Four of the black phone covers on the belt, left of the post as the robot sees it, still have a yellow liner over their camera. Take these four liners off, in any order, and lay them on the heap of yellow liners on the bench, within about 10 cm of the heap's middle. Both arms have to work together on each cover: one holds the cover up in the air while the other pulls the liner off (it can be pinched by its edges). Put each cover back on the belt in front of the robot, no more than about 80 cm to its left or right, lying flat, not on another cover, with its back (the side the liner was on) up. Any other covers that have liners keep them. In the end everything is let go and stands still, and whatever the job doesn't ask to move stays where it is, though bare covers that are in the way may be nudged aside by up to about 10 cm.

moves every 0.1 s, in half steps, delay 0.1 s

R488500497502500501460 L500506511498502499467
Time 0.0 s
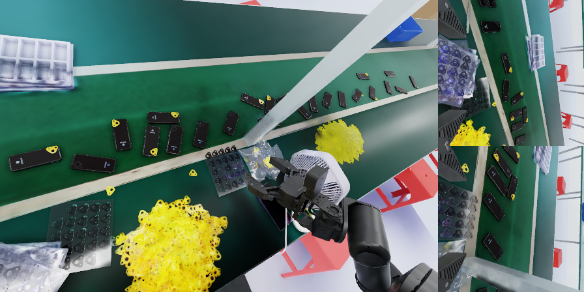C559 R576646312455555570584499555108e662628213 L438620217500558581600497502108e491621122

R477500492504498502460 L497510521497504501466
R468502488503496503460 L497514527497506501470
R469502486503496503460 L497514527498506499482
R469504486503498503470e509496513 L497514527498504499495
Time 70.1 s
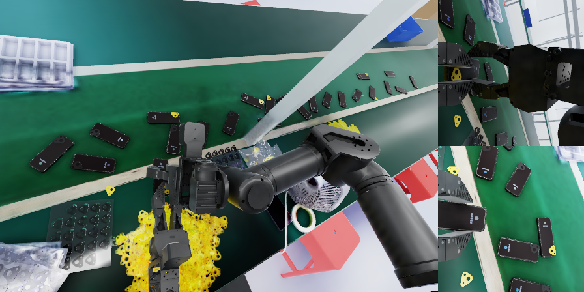C559 R507659301472588537595522520047e606591295 L513654289489521597598518507020e503638140

L500502500500500500494
L500502500500500500494
L501494498500500500494
L503486499500500500504
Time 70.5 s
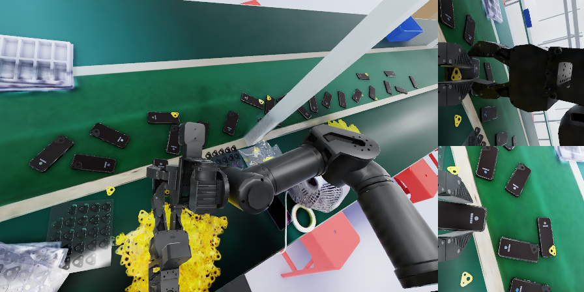C559 R507659301472588537595522520047e606591295 L513654289489521597598518507020e503638140

L505476498e488500501
L505470498e487500501
L504472502
R502504501 L500478504
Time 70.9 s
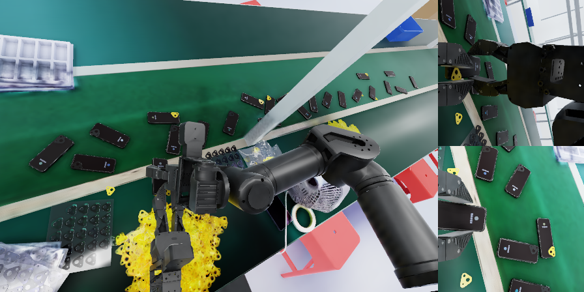C559 R507659301471588537595523520047e606591295 L514652288490523597598518506020e502637140

L500486504
L498486504
L498486504
L498488504
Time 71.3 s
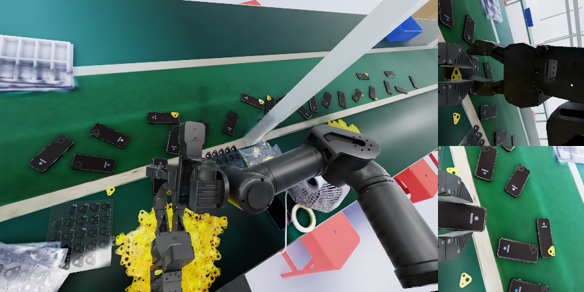C559 R507659301471588537595522520047e606591295 L514651288490522597598518506020e502638140

L499492502
L499496502
hold
hold
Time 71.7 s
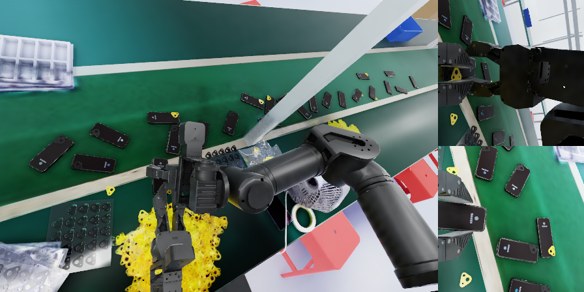C559 R507659301471588537595522520047e606591295 L514650288490521597598518507020e502637140

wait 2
R502502510 L500498489
R506502520 L503498479498502499500
R511502529503500499490 L503502473496504498500
R508500530 L506504472495508498500
R508502530503498499490 L508508473493512497500
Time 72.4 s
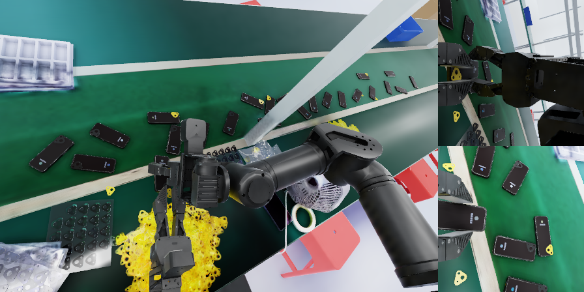C559 R508660304471588537595522521047e608590296 L515649285492522597598517504020e500636137

R509502533e507478508 L506510472492514499500
R511502534503500497490e506476507 L506512472492514499500
R509498533 L504510476493512497500
R509502528503498497490 L504510476491512496500
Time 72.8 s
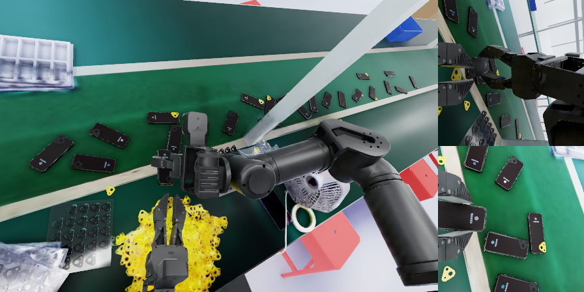C559 R509660310472588538595520523047e609587297 L517651279502527596599515494020e496632133

R508502530 L505512474490514498500
R509502533 L508512473490516498500
R508500530501500498490 L506512476492514499500
R509502528503498497490 L504510476492514499500
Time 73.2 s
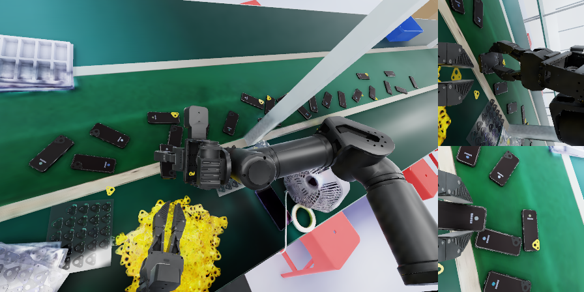C559 R511661315473588539595519524047e611586297 L518653275512533594598512483020e491628130

R508500530 L507512475490514498500
R511502534 L505512474489516500500
R508500530503500499490 L506510476491514500500
R509502528 L504510476491514500500
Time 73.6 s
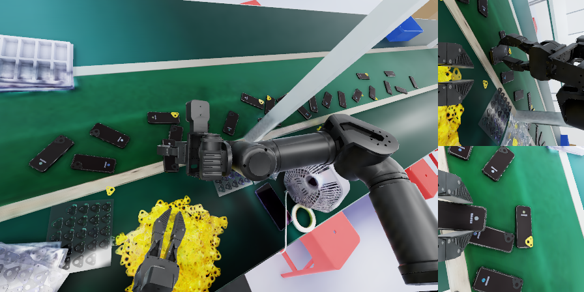C559 R512662320473588540595518525047e612584297 L520655270522539589596509472020e486625129

R508502530503498497490 L508512473490516498500
R511502534 L505512474491516500500
R509500528 L505510478491512500500
R509502528503500499490 L506512476491514500500
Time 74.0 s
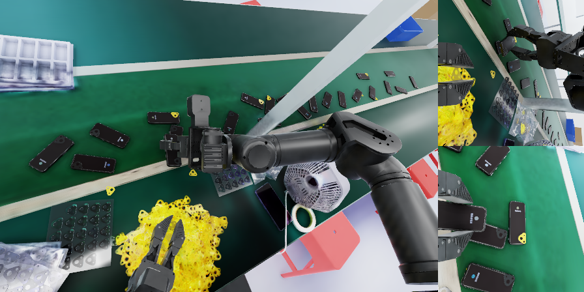C559 R514663325474588541595516527047e613583298 L522657265532544584592507462020e481622128

R508502530503498497490 L508512473491516500500
R509502533 L506514472490516502500
R508500530 L506512476491514500500
R509500528503500499490 L505510478491514500500
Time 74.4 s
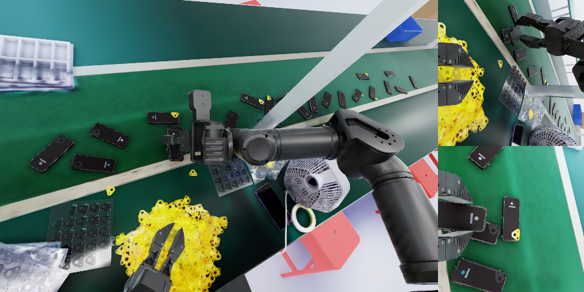C559 R515663330474587541595514528047e613582298 L523660260541549577587504451020e476619128

R509502528503498497490 L505514478491514500500
R508502530 L505516480493512501500
R508500530e503506499 L504520482493512501500
R508500530503500497490e504506500 L503522484493510501500
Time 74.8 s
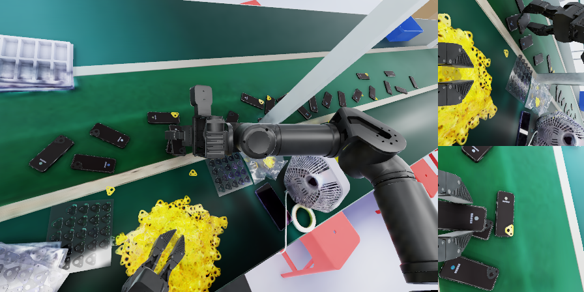C559 R517664335475587542595513530047e613582298 L525662256548553570582501443020e472617129

R508502530 L501524487495508502500
R507502527503498499490 L504524491
R507500527 L502524496
R510500531503498497490 L501516498498500499523
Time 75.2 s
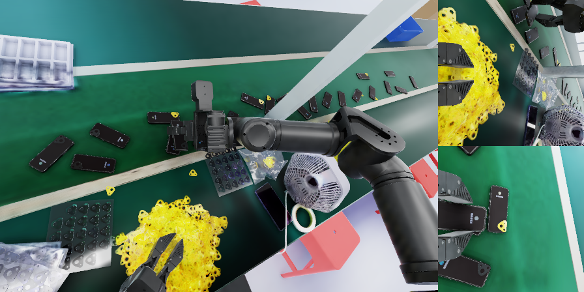C559 R518665340475587543594511531047e613582298 L525666254550555567580501440020e470617130

R511502534 L501506498498500499523
R508500532504498500490 L501500498500500500519
R507500529 L501502498500502500508
R509502528503500497490 L501492498
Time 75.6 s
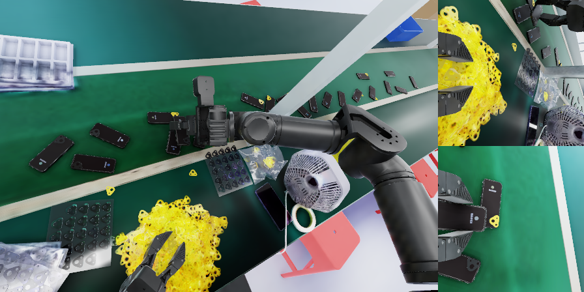C559 R519666346475586544594510532047e613582298 L525667254550555567580501440041e470617131

R510502531 L501484498
R507500529503498497490 L500476504500498500500
R508500530 L500478509501496498500
R508500530503498499490 L500480515503496499500
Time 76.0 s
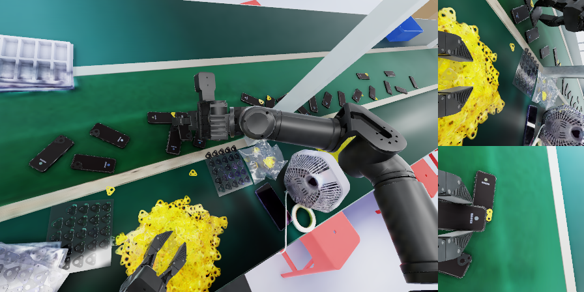C559 R521667351477586545594508533047e612581298 L525665254550555567580500440042e470617131

R508500530504498500490 L498484519504494500500
R508500530505498498490 L498486523503494497500
R508502530 L501488522503494497500
R508502532503498497490 L499488526503492497500
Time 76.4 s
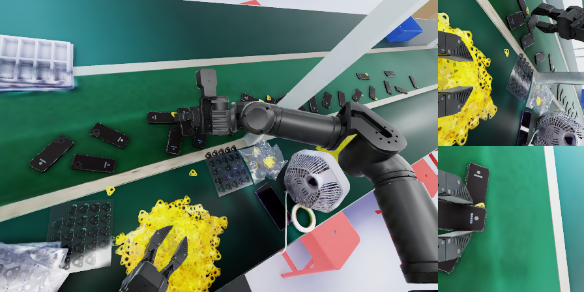C559 R523667356477586546594507535047e612581298 L525662258548553570582500443042e472619132

R507500527 L500492520503494499500
R507500527e496508498 L502492521503494497500
R508500530503498499490e495508498 L501492522503494497500
R508502530503498499490 L500494524503492497500
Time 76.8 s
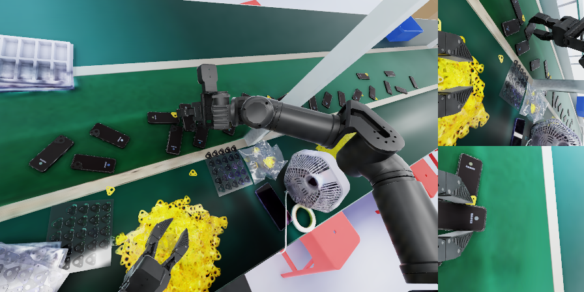C559 R524668362477585547593505536047e610581298 L524660263545551573585501448042e474623134

R507504529 L497494525503492499500
R508502532503498497490 L498496523503492499500
R509500533 L499494526503492497500
R509500533505498498490 L500496524503494497500
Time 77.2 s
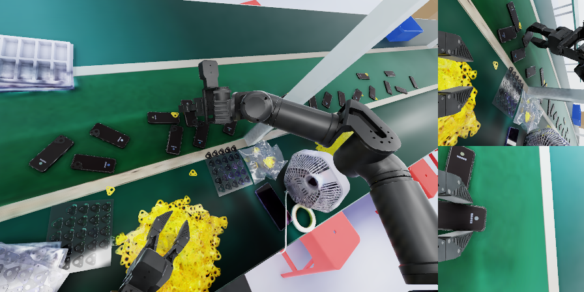C559 R526669367477585548593504538047e608581298 L524659268541549577588501453042e477626136

R507500523 L499498517
R508502521 L499496517503494499500
R506502525503498499490 L499496522503492499500
R509502533 L500496524503492497500
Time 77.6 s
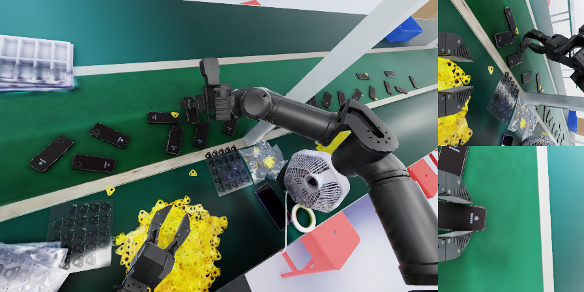C559 R527670372477584549592502539047e606581298 L523658272538547580590501457042e479629138

R507502527503498497490 L499496522503494499500
R508504526 L500496520503494499500
R506506525 L499494522503494499500
R508510526503500497490 L499496522503494497500
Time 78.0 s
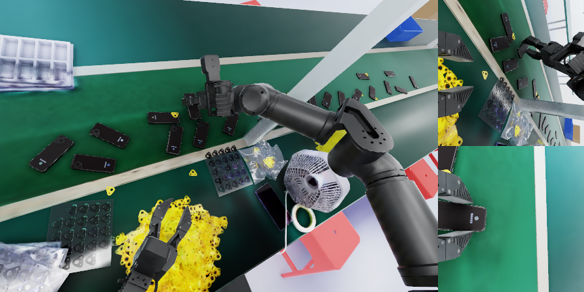C559 R528671377477584550592501540047e603581297 L523656276534545583592501461042e482632141

R507516523 L498496523503494499500
R505524513 L498496523503492499500
R505526509 L498494523503492499500
R504524502 L501496522503494497500
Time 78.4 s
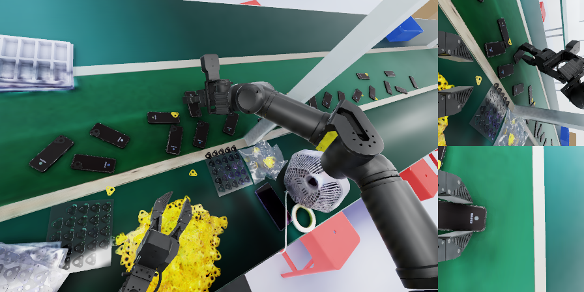C559 R529674381478583551592500540047e599583296 L523655281530542585594501466042e484635144

R504518502 L499496522503494497500
R502510501501498498516 L499496522503494499500
R502504501501498498516 L498496523503494499500
R502502501500500500514 L500496524504494500500
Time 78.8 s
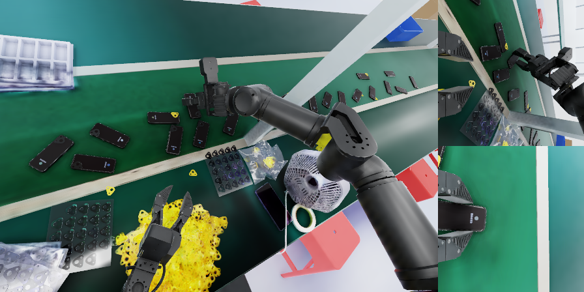C559 R529676381478583551591499541052e598584295 L522654286527540588596500470042e487637146

R502500501502500501506 L499496522504492500500
R502490501 L501494522503492499500
R503480499 L501494522503494499500
R495470498500496500506 L501494522503494499500
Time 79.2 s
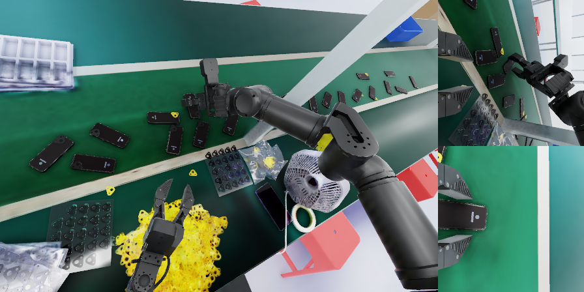C559 R530676381478583551591499541061e599584295 L522653290522538590597501476042e490639150

R491468496500492500506 L499496522503494499500
R484472491501486503505e522492505 L501496522503494497500
R483474488503482503500e527494508 L498496523504492500500
R481482483501482503500 L498496523504492500500
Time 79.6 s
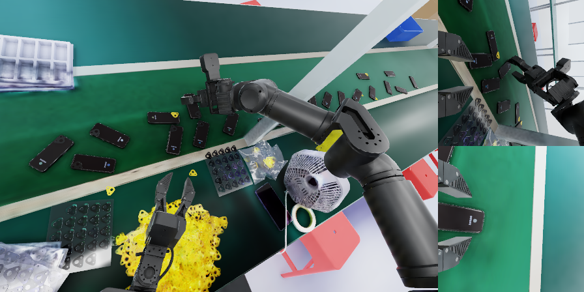C559 R528671379475583550588499547066e602581297 L521652295518536592598501481042e493641153

R480486480502478501500 L501496522503494499500
R479484484504478502500 L501496522503494499500
R483488484504478502500 L501494522504494500500
R482490481502476501500 L501496522504494500500
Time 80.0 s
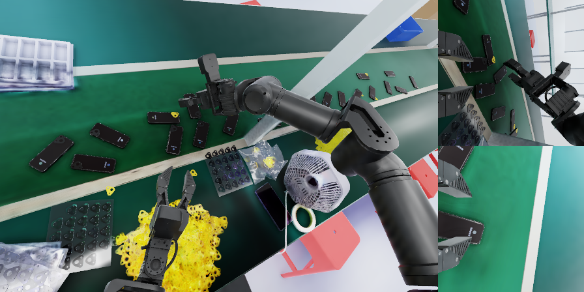C559 R524668376466582546580499560067e605580298 L521651299513533593599501486042e496643156

R482490481502476501500 L498496523503494499500
R481488483504476502500 L500496524503494499500
R481490483503476503500 L498494523504492500500
R481490483501478503500 L501496522504494500500
